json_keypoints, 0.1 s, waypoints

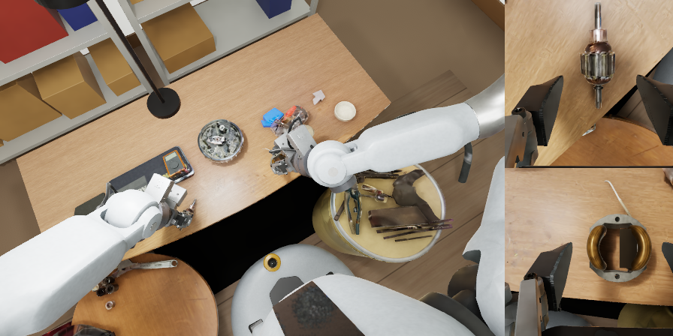R 408 -178 249, 42 5 -91, 12 -99 0, 70. L 412 169 244, 8 -12 -99, -81 -59 0, 58. Camera 215 27 1049, 25 -13 -96, -50 -87 -1
{"right": {"points": [358.2, -183.3, 358.0, 403.3, -133.3, 249.1, 413.6, -222.2, 249.3]}, "left": {"points": [402.0, 183.4, 362.7, 380.1, 146.4, 244.0, 443.4, 192.5, 243.8]}}

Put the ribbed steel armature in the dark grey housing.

{"right": {"points": [357.5, -182.4, 358.2, 402.5, -132.3, 249.3, 413.0, -220.8, 249.5]}, "left": {"points": [404.7, 181.7, 354.7, 384.1, 145.5, 235.6, 447.0, 191.7, 236.2]}}
